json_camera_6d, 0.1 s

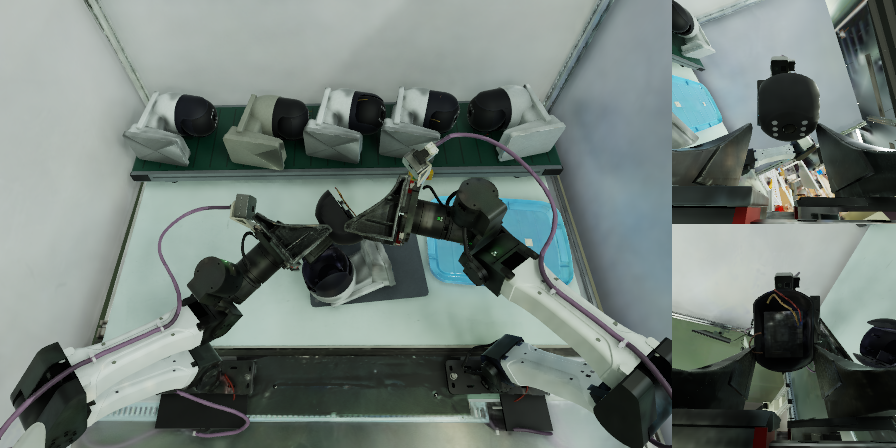R 33 3 702, -97 -21 15, 12 12 98, 73. L -17 12 714, 74 -68 -4, -15 -11 -98, 86. Camera 951, -2 -51 -86
{"right": {"position": [0.033, 0.003, 0.702], "rotation": [0.221, -0.971, 0.092, 0.123, 0.121, 0.985], "gripper": 0.073}, "left": {"position": [-0.017, 0.012, 0.714], "rotation": [-0.660, -0.728, 0.185, -0.153, -0.111, -0.982], "gripper": 0.086}}

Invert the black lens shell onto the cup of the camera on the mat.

{"right": {"position": [0.031, 0.006, 0.700], "rotation": [0.213, -0.973, 0.088, 0.120, 0.116, 0.986], "gripper": 0.033}, "left": {"position": [-0.018, 0.008, 0.711], "rotation": [-0.669, -0.723, 0.175, -0.147, -0.103, -0.984], "gripper": 0.086}}
